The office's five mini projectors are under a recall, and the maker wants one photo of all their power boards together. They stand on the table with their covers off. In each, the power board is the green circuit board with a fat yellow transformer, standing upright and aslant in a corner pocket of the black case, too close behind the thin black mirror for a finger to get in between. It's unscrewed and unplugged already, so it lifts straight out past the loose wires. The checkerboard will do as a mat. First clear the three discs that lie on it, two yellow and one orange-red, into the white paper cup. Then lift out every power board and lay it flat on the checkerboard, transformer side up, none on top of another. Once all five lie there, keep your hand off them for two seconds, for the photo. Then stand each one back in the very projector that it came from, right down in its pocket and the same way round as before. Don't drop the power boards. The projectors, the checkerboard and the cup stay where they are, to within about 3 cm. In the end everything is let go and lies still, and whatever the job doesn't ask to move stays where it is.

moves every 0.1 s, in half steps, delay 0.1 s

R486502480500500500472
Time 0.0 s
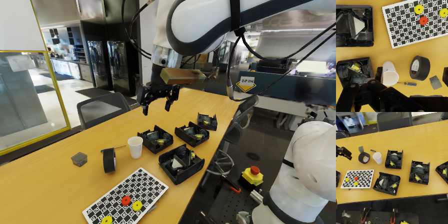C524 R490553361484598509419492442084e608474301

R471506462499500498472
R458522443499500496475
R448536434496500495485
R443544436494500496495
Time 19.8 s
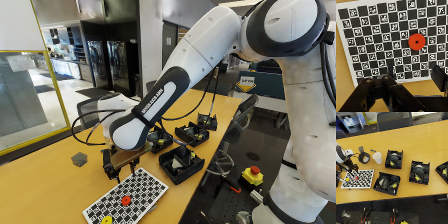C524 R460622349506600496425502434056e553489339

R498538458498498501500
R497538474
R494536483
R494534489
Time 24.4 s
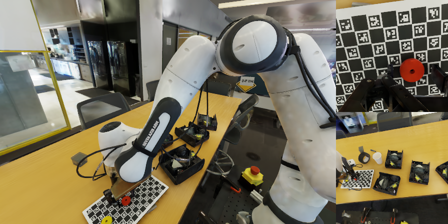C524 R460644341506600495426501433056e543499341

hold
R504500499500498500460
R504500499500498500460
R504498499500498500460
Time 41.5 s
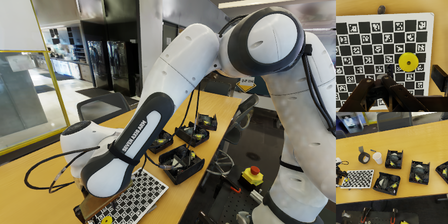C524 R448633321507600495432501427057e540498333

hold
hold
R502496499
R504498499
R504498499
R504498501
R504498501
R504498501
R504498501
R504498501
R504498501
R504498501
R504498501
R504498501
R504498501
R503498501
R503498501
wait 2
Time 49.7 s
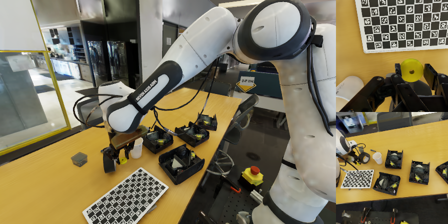C524 R452614369502600501430502429036e553491342

R509480560493496498490
R507484566494496500490
R507486578494496500490
R504490558494496500490
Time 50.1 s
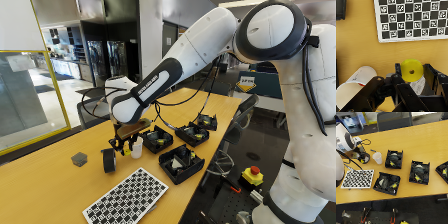C524 R454612380502600502430503429036e554491345

R502496563492496501490
R501498568492494501490
R502500580492494501490
R500500559492496501490
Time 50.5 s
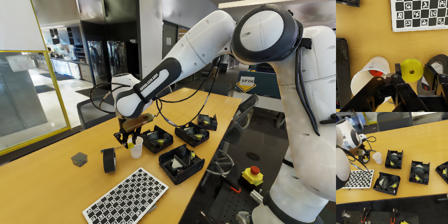C524 R456611391501600503430503429036e554492348

R499504560492496501490
R497506556492496501490
R497508556492496501490
R496508555492496501490
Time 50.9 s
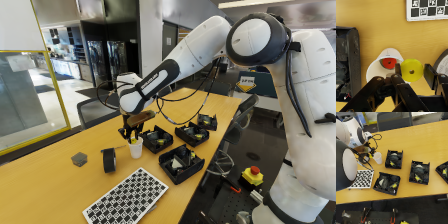C524 R457612401501600503430503429036e554495351

R497506544492496501490
R495508534492496501490
R494510524492496501490
R494510519492496501490
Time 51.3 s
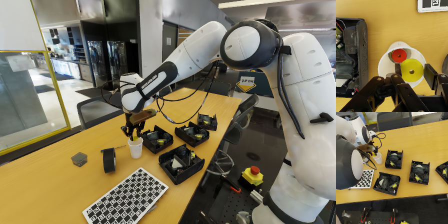C524 R458614409501600503430502429036e553497354

R495510517492496501490
R497510516494496500490
R497508516494496500490
R497508516494494502490
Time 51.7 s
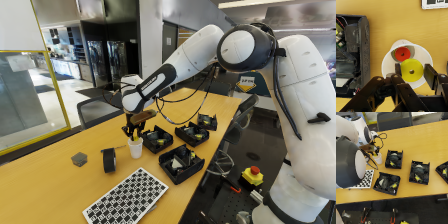C524 R458616411501600503430502429036e552499356

R496506512494494502490
R495502508494496502490
R494500506494496502490
R493498505494496502490
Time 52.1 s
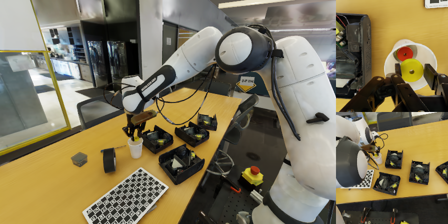C524 R458617412501600502430502429036e551500357

R493498505494496502490
R493496505494496502490
R494498502494496502490
R498498501494498500490
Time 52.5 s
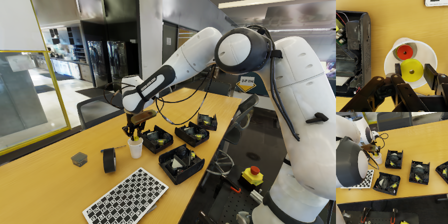C524 R457617413500600502431502428036e551500357

hold
R499500496
R498500494
R498500494
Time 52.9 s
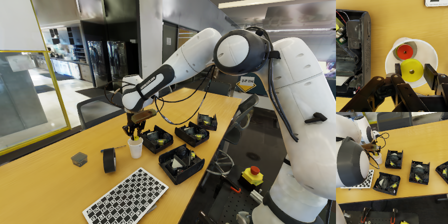C524 R457617413500600500431500427036e551501358

R501500496
hold
hold
hold
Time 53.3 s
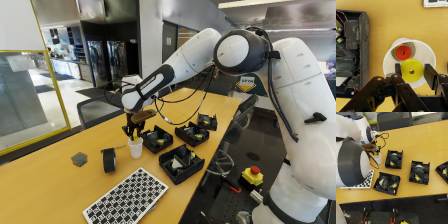C524 R457617413500600499431500427036e551501358

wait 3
R500508500
R501516502
R499530503
R498538505
R494542506
R491542510
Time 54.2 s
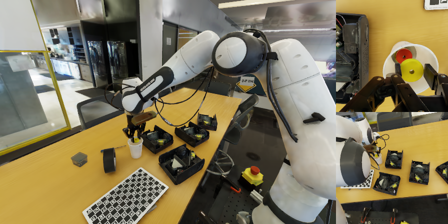C524 R458620412502600498431500427036e550503359

R488538513506500504490
R488534515506500504490
R489524517508500504490
R489520517508500504490
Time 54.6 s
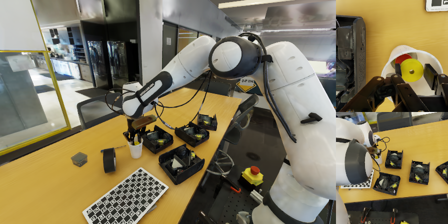C524 R458626411502600496431499427036e549505360

R492520518508500504490
R492516518508500504490
R494518517508500504490
R495520517508500504490
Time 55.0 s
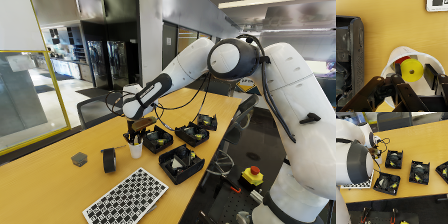C524 R458628411502600496431498427036e549506361

R495518517510500503490
R495518517510500503490
R498514518510500503490
R498510518510500503490
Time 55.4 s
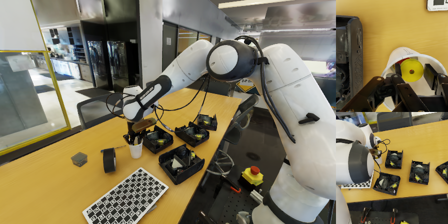C524 R458630411501600496431498427036e548507361

R498506518510500503490
R497504516510500503490
R497504516510500503490
R500506511507500502490
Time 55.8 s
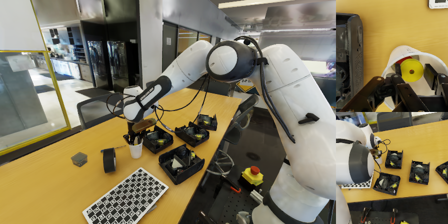C524 R457630412500600497431498427036e548507361

R501504504
hold
hold
hold
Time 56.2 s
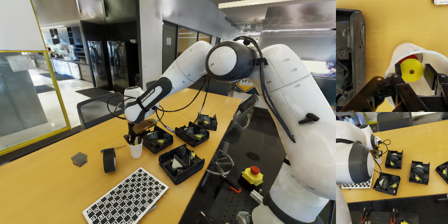C524 R457631413500600499431499427036e548507361

hold
R503498501
R503496501
R503496501
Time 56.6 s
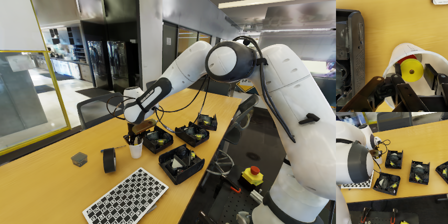C524 R457631413500600500431500427036e548507361

hold
hold
hold
hold
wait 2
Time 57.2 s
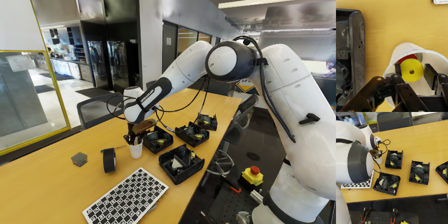C524 R457631413500600500431500427036e548507361

hold
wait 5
R502500499500500500514
R502500499500500500508
R500500500500500500508
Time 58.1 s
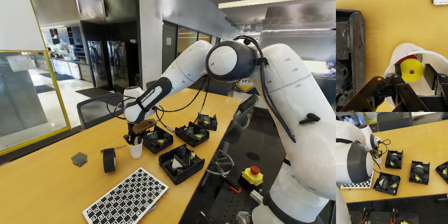C524 R457631413500600500431500427039e548507361

hold
hold
hold
hold
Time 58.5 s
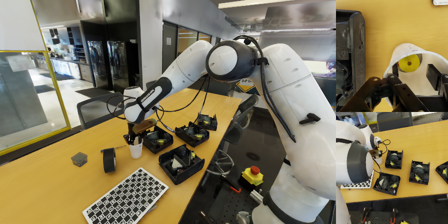C524 R457631413500600500431500427044e548506361

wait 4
R500492500
R500484500
R500462500
R502442499
R520420508499504498500
R540406515500506500500
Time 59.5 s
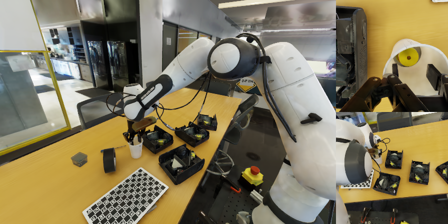C524 R457626414499600501431500427044e549504360

R563422526501516502514
R579446531502526506514
R586468531503530508512
R584484533505534509500
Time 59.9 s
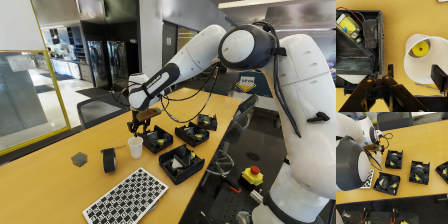C524 R464614420498600504426502433057e555497357

R581490534509536512500
R574492533510534511500
R574490535510534511500
R575488537512534510500
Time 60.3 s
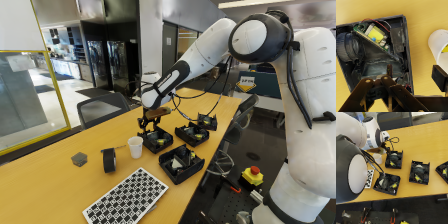C524 R477613428496599510415502447058e561492355

R571488536512534510500
R574490539514534510500
R575492543514534508500
R573492542515532507500
